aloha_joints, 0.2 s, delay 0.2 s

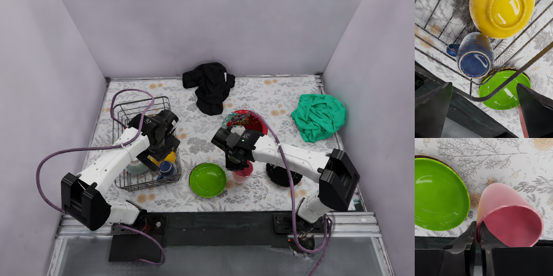R joints 55 90 70 -56 13 53, 187 -57 117, 33 5 -94, 3 -100 -5, 5. L joints -30 77 69 -76 -16 -82, 208 198 158, 22 18 -96, 80 -60 6, 84. Camera -181 17 960, 51 2 -86, 0 -100 -3
[-0.528, 1.350, 1.201, -1.322, -0.273, -1.434, 0.93, 0.964, 1.567, 1.214, -0.971, 0.234, 0.923, 0.05]

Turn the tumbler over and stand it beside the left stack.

[-0.530, 1.376, 1.187, -1.353, -0.303, -1.460, 0.92, 0.965, 1.575, 1.179, -1.003, 0.252, 0.940, 0.00]
